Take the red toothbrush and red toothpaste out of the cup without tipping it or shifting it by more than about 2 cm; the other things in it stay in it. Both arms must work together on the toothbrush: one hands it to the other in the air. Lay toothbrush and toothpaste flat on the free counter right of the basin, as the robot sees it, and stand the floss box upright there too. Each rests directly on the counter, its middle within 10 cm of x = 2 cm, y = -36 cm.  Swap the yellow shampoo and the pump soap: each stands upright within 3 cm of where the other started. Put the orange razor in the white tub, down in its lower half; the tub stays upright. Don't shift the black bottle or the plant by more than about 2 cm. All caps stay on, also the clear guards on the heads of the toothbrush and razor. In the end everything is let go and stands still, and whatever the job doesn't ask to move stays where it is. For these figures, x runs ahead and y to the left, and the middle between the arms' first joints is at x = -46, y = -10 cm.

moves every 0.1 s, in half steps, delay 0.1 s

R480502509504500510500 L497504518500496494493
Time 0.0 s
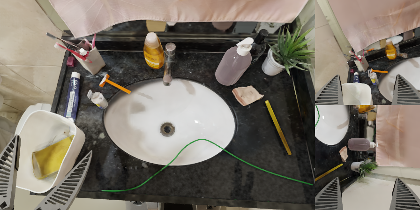C570 R569582260501537593498407537119e530550104 L443588263506539592594528482119e385525124

R459506520507498518500 L494510536500492490493
R435510533511496530500e522512497 L489512559499486486484
R418508542516496537500e534518496 L487510571501484482488
R402516547516490541490 L484506589503482480479
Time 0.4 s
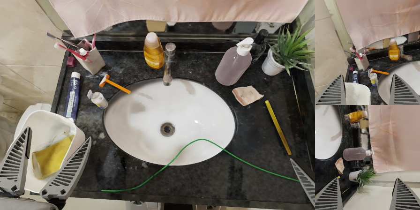C570 R556584266492529595516406530119e532553106 L442591272503540592598517490099e387538130

R392516551516484545490 L480510597501478478485
R384514555516474541476e556574543 L481508605501476476476
R383510557516468539480e571584557 L481506609503476474484
R388510553515462531468 L481504605503478476478
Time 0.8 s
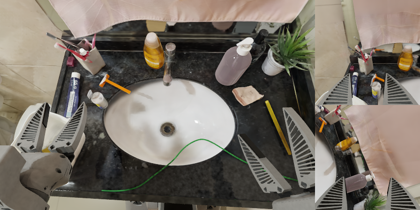C570 R537587275474515595539411525091e539562112 L439596288496542591600502503068e392557141

R396506549515460527478 L480506597501478476486
R418504542513466519474 L486506583501482478483
R436502537511470514484 L489506573501484482490
R449498526509476512484 L491506558501488486489
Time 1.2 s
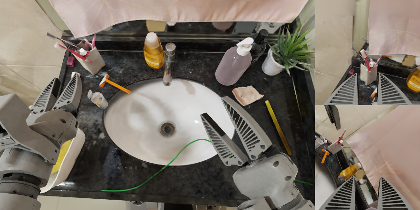C570 R518590284449500586549418529048e551577126 L436599306490543590597486518041e401571156

R461500518506482508493 L494504548501490488494e546536536
R478498509504490504500 L499502526500494492500e535526518
R492496504 L504500510
R496496500
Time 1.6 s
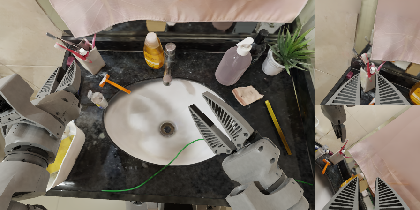C570 R511590287441495581549419531036e555582136 L435600313488543589595479523032e408577162

R496496498
R496496498
R496496498
hold
hold
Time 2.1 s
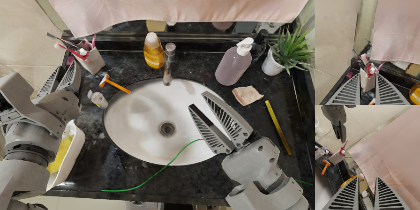C570 R511590287441495580549419531036e556582136 L435600313488544589595479523032e408577163

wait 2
L497510522
L494522544
L493524560
L487522569
L489516563504500502500
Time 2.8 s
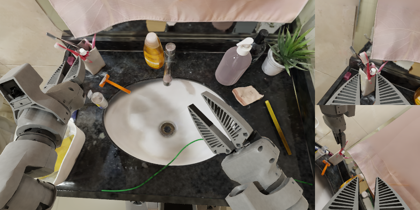C570 R511590287441495580550419531036e556582136 L434606322488545589595479523032e408578169

L490510552
L493502530502500502495
L495496512502500502495
L498496502500500502490
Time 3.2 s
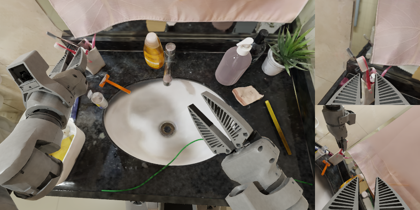C570 R511590287441495580550419531036e556582136 L433608330488544589595479523028e409578176

L498498502500500502490
L500498502500500500490
L500498500502500500492e508504496
L500498500502500500493
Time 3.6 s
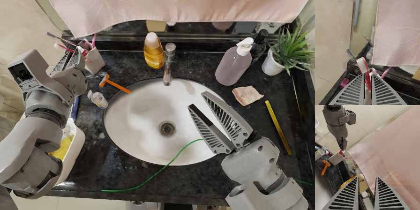C570 R511590287441495580550419531036e556582136 L433608330488544589595480523012e409578176

L498500498500500500495
L498498500500500500495
L500498500500500500495
L502500500500500500495
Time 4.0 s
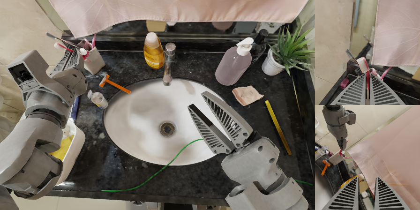C570 R511590287441495580550419531036e556582136 L433608330488543589595480523006e409578176

L500500500500500500505
L494476494
L487454489
L481428479
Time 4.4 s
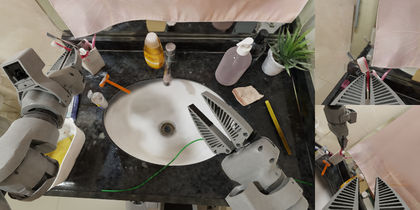C570 R511590287441495580550419531036e556582136 L432605329488543589595480523006e409578176

L477412473
L478394465
L478380459500504500500
L530412455499520486500e514508505
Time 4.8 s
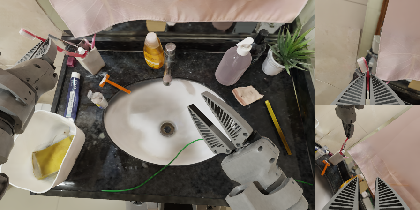C570 R511590287441495580550419531036e556582136 L426586323488544589595479523006e407577175

L580448452497534474500e502502492
L604480455495540468500
L598494459495540470500
L603506465495540468500e451466476
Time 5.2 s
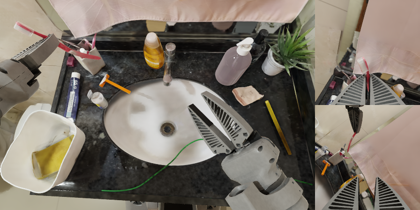C570 R511590287441495580550419531036e556582136 L442575313518545587592462501006e406576174

L603512469495540468500e443458481
L597516476493540470500
L601516481493540468500
L604514487493540468500e470470535
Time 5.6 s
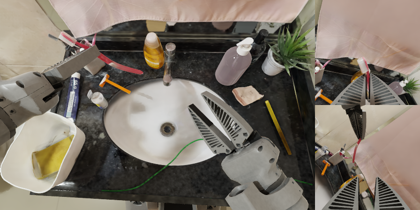C570 R511590287441495580550419531036e556582136 L464576307553540575577441477006e398571173

L598516494493538470500e462462546
L572514503495530476500
L562508507497526478500
L550504506499520482500e486474547
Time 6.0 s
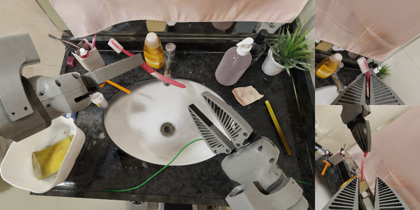C570 R511590287441495580550419531036e556582136 L485579304578529555555425462006e394566181

L536502504499516488500e482470539
L508502510500506496500
L496498510
L498498506
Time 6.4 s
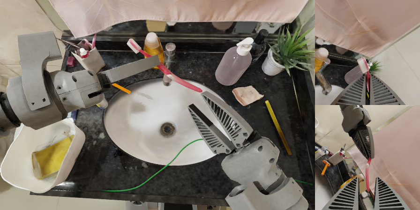C570 R511590287441495580550419531036e556582136 L491580304585523547545421458006e393563188

L498500504
L498500504
L498500504
hold
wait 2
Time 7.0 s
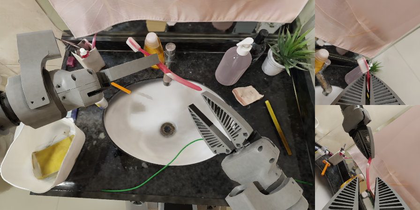C570 R511590287441495580550419531036e555582136 L491580304585523548545421458006e393563188

hold
R487498517
R473496533
R468498548498502500495
R466498554498502500495
R470498547500502500495 Le486484501
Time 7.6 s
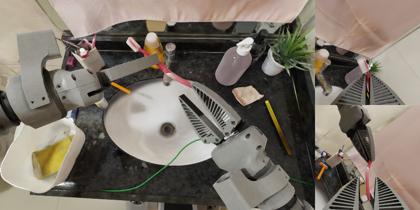C570 R505588293441494580550419531032e553583141 L491580304585523548545421458006e393563188

R476498539 Le484482501
R489500523500502498490 L496502500
R500502510500502498490
R502504504498500498490
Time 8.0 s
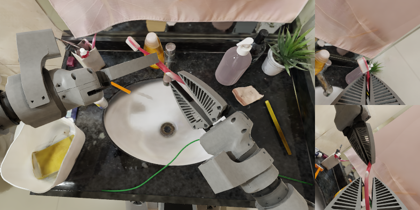C570 R501587299441494580550419531021e550584146 L491580305585523548546422458006e391561188

R502504502498500498491
R502502502500502500493
R504504504500502500495
R504504502500500500495
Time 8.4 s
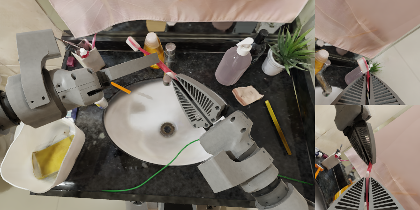C570 R500587299441494580550419531005e550584146 L491580305585523548545421458006e391561188

R504502502
hold
hold
R502500500500500500505 L500498500500500500521
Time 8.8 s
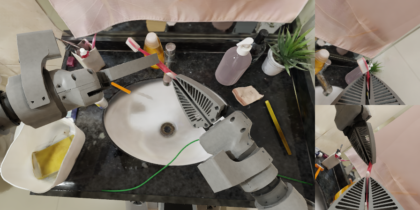C570 R500588299441494580550419531004e550585147 L491580304585523548545421458006e391560188

R502500500 L500498500500500500521
L500500500500500500513
hold
hold
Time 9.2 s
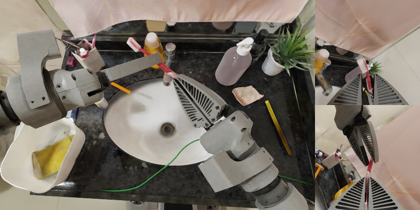C570 R501588299441494580550419531004e550585146 L491580304585523548545421458025e391560188

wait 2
R520506493498502500500 L479494489
R540512488 L459488478
R555524467490508502500 L433496473502496510500
R562532453484514505500 L415508474505490518500
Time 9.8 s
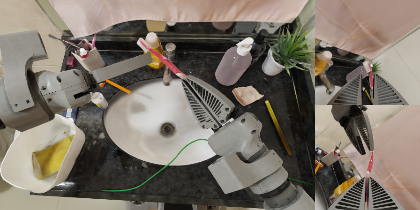C570 R509589297443495582552420531004e551583142 L482577302583524550548423457025e388558183

R575544436474520509500 L416530492507482532500
R585550426468526511500 L422552510510476544500e480476447
R588552418466528512500 L427550523514474545505e488484457
R588554416465528514500 L431550527516474545505
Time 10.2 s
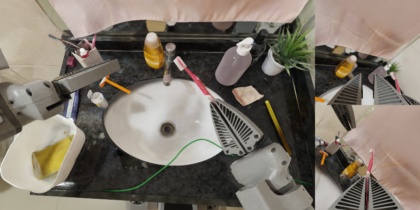C570 R523596286456506589561429535004e547576127 L467584304568538562569439461025e384554174

R591556422465530514500 L433546531516474545505
R595558426465532514500 L433540531514474545500
R597562439461534514500 L433540531514474545500
R598566451459536514500 L433538533516474545500
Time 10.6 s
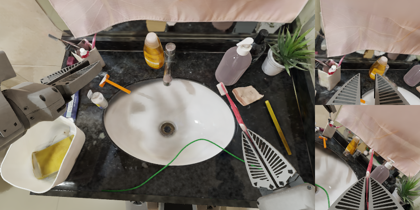C570 R545608270476528593576446536004e539564113 L450595311535550579593476474030e384555169

R595564472461536516500e492488492 L441532529516476539500
R587564486463534516500e510514510 L445526527514478535500
R566552501468526511500 L455520522511482528500
R552540510474522509500 L465510522511486522500
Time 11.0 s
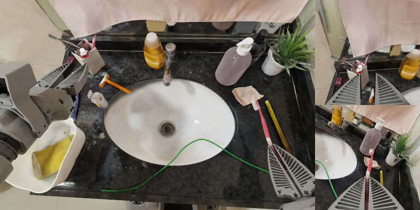C570 R562620266492549587588462529004e536562112 L439603316511549586599501487030e386557170

R539528512482518507500 L481502513507492512500
R527518513488514507500e525530525 L490494508
R512508507494508504500e528518509 L494492506
R502500504 L496496504
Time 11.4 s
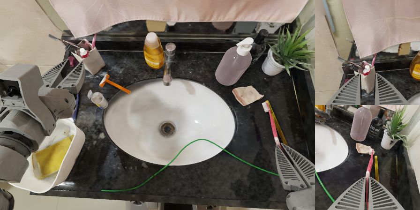C570 R569627267500559581593470523004e536568119 L436604318504547588599508491030e387558172

R494496502 L496498502
R496498502 L496498502
R496498502 L496498502
hold
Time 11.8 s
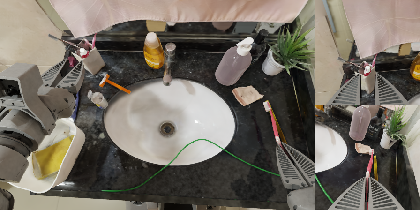C570 R570626268500559580593470523004e538569120 L436604318504547588599508491030e387558172

hold
hold
hold
R500510502 L501510522
R502520502 L502520542
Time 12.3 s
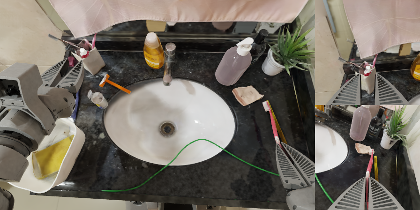C570 R569627268500560580593470522004e538569120 L436604319503547588599509492030e387559173

R500526504 L505522560
R506526506e522506497 L503522568502502502500
R506522504e526506497 L501516560
R508522502 L500510550
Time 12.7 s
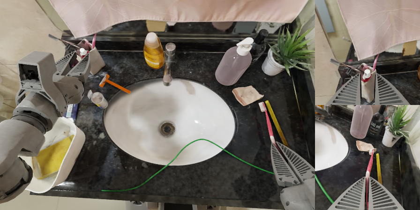C570 R569631269499559581593471523004e539570120 L436610329503547588599510491030e390561181

R506514500500498498519 L503504528500500500495
R504502502502498498519 L502496510500500498495
R504498500502500500512 L502500500500500500490
L502506498500500500490
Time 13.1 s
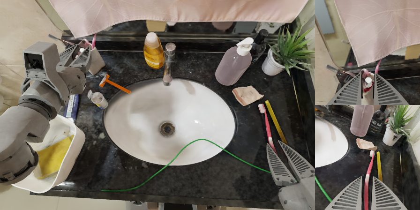C570 R569633269499559581592470523021e541571120 L436611335503546589599510491023e391561186

R504502498 L502504498500500500490
R504502498 L502504498498500500492
L502504498498502500495
L502504498500502500495
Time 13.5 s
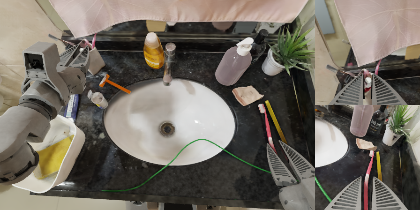C570 R570633269499559581592470523022e541570120 L436611335503546589599510491016e391561186

R496480494 L506482494500500500505
R489460488 L508458490
R462448496508496500505 L515426487
R442444507518492499505 L521408485
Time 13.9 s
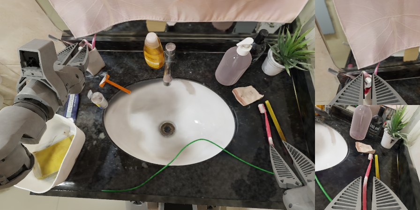C570 R568628268499558582592469523022e541569118 L437606333503547588599510491016e391561186

R417454528532486499500 L527388479500502498500
R396470545540484500500 L529376475498504496500
R384480545542480502500 L532408464489512480500
R380476548542478502500e527528521 L536442454480520465500
